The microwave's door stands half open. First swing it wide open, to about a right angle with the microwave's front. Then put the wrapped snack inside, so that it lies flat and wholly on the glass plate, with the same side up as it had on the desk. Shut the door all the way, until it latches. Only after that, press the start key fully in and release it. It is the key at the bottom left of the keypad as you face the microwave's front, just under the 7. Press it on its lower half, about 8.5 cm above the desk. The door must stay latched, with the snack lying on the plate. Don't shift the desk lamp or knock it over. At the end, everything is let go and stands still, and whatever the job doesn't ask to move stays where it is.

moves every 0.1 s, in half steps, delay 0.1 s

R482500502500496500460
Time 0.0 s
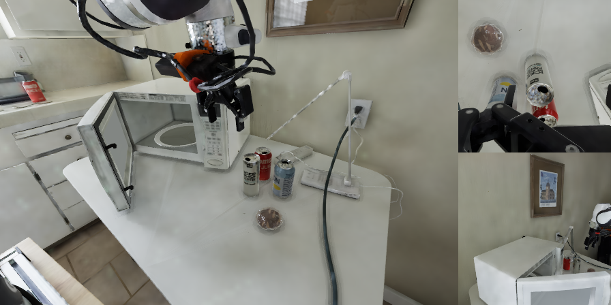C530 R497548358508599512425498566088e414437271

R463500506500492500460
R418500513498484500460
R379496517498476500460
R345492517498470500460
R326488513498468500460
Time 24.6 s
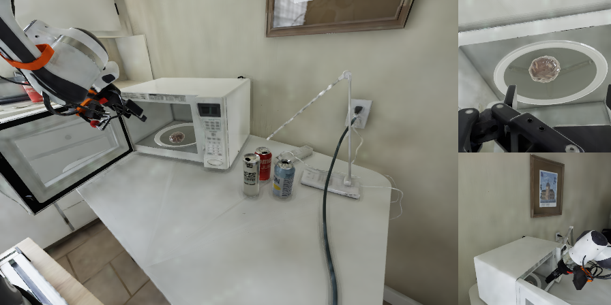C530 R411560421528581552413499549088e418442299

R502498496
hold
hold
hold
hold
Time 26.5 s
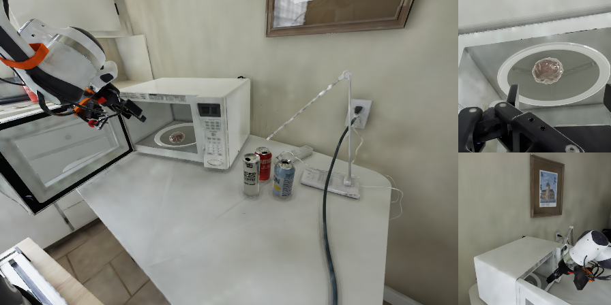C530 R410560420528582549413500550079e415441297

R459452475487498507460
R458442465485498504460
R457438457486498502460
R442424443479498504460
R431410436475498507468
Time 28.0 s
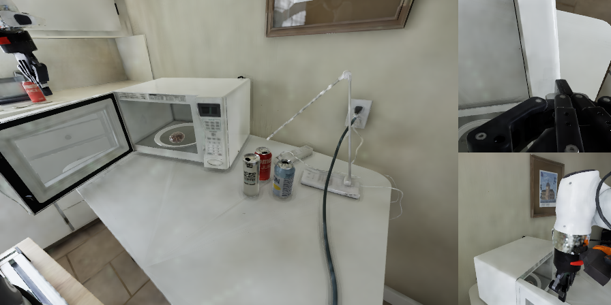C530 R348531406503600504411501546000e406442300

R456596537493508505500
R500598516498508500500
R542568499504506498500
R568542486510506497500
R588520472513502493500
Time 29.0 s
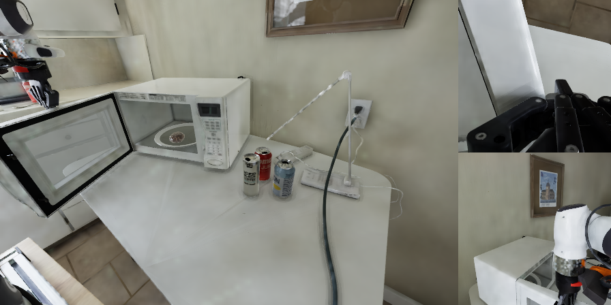C530 R351548401496600497410497544000e409443303

R702498438524496481500
R711496447524496481500
R711496463524494483500
R704496477524494487500
R694496496521492488500
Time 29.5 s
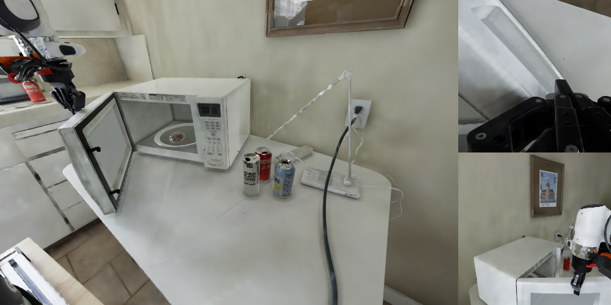C530 R384548391502600506407499538000e396439277

R686494509519492490500
R678494528519492492500
R676494544517492492500
R667496557517492492500
R655500568515490494500
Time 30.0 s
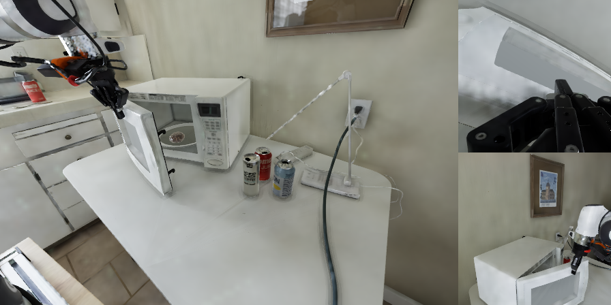C530 R415548393504599516406499533000e397438274

R638502582513490493500
R624502594511490495500
R606502598511492495500
R592502597509494495500
R572502591506496497500
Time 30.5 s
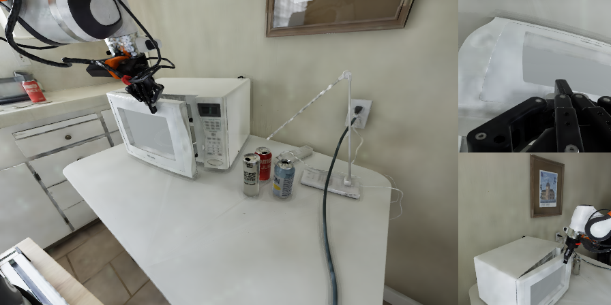C530 R437548404506597522404499528000e407438283

R557502585506496497500
R546500572506498497500
R539500561
R538496559504502496500
R539492563506504497500
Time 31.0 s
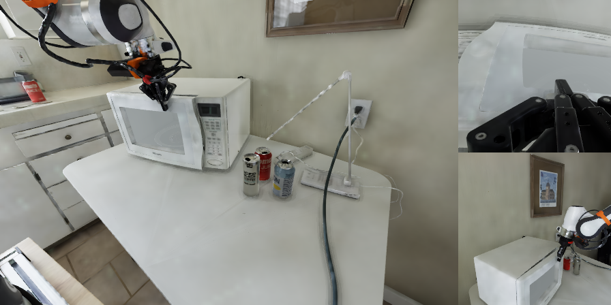C530 R442549413505597522403499525000e414440292

R541492567506504497500
R542492571508504497500
R540492571508504497500
R539492569508504497500
R539488567510504497500
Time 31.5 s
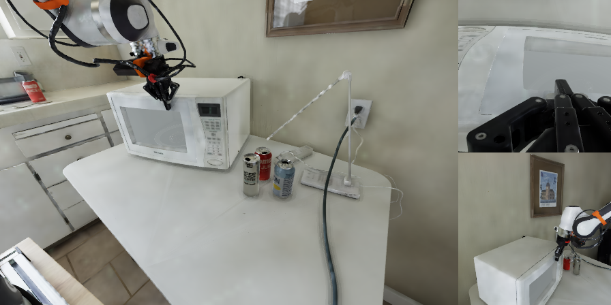C530 R443549416505598521403500524000e417441295

R537488569512504497500
R537488569512504497500
R537488569515504496500
R537488569515504496500
R537488569515504496500
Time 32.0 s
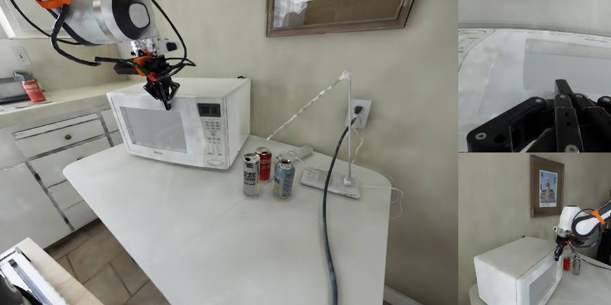C530 R443549416504598518403500524000e418441296

R537488569515504496500
R537488569517504496500
R537492548517504496500
R535494530517504496500
R532504485517504496500
R527512441517504496500
R541534418517504494500
R553550401517506492500
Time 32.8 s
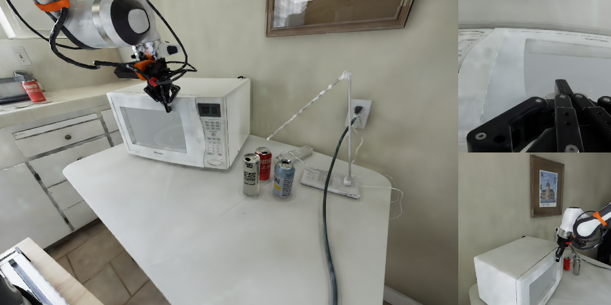C530 R444552414503598522403498525000e417441295

R578582412521506488500
R599608427526508487500
R611628440528508487500
R614642452528506487500
R609642464527506489500
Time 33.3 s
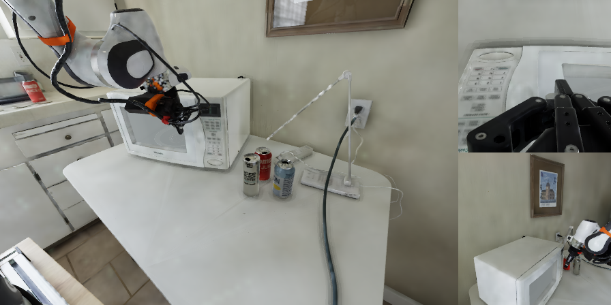C530 R457569400509594534404499528000e420441294

R604642473525504491500
R587616498521502492500
R574594518517500494500
R559556551513500495500
R548528576511498495500
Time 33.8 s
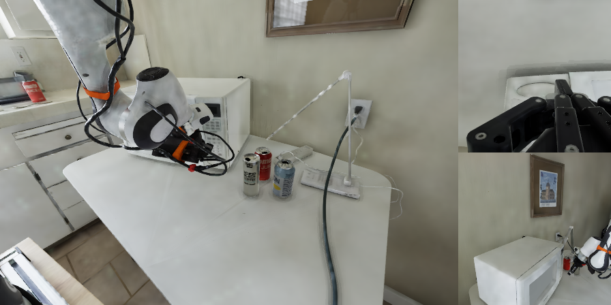C530 R472592395514589543405499532000e439451307

R537508579509498495500
R530500570507498495500
R525500549505498494500
R522502535
R521500527
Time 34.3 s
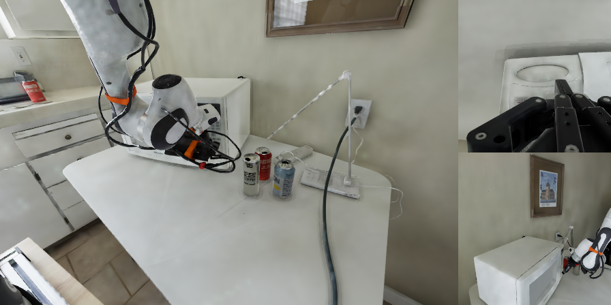C530 R476594406514587547405499531000e444457313

R522498523
R521496525
R521494525
R523490531
R524486537
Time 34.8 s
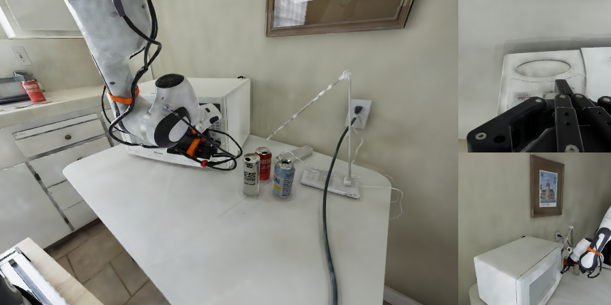C530 R477595408514587546405499531000e444457314

R524486537
R524486539
R524486539504502496500
R524486539506502497500
R524486539506502497500
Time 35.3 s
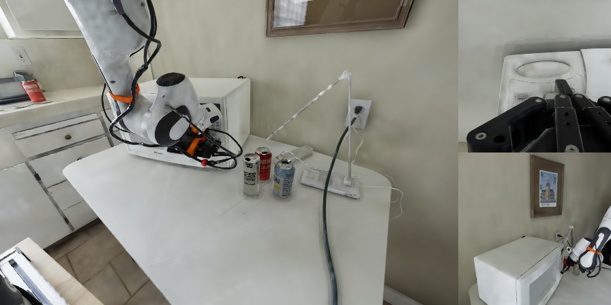C530 R477595408514588545405499531000e443457314

R524486539506502497500
R524486539506502497500
R524486539506502497500
R518488520506500497500
R510492499506500497500
R500496468506500497500
R487502434506500497500
R486504432505500494500
R487500440505500494500
R500492486505498494500
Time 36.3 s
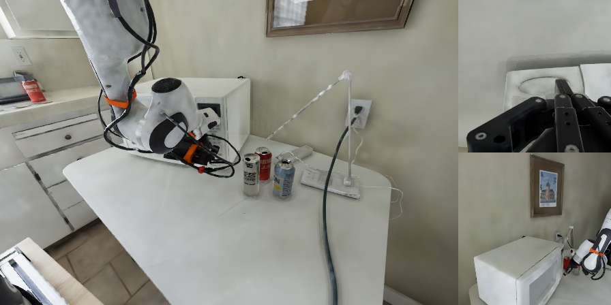C530 R475597401514588546405498532000e444457313

R511486525505498494500
R519484542505498494500
R522488551504498496500
R521496543
R522502535
